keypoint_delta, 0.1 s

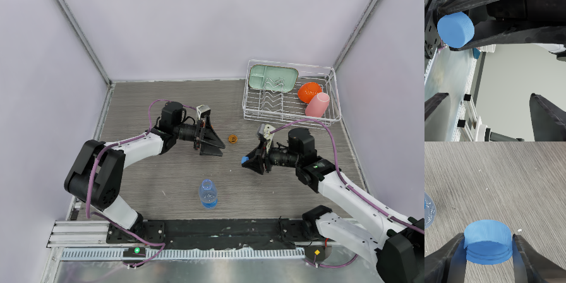R 102 692 324, -89 34 30, 37 19 91, 31. L 12 651 354, 98 15 -12, 14 -99 -4, 54. Camera 852, -2 87 50, 100 2 0

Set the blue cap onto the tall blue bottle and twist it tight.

R503487506493460495475447479 L510499500494484490507476489
